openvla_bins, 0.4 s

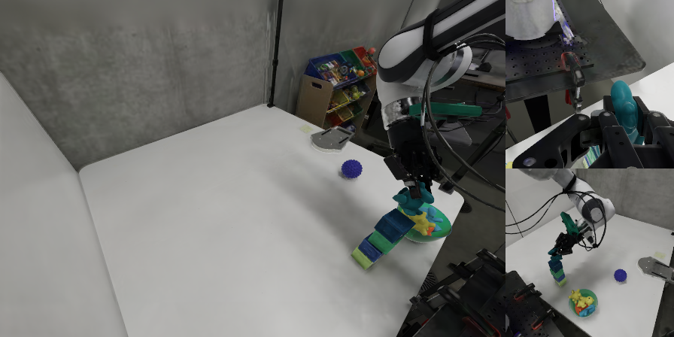R 376 55 455, 2 97 -25, -99 -2 -16, 24. Camera 636, 1 -75 -66

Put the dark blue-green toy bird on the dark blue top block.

124 143 135 128 128 128 0
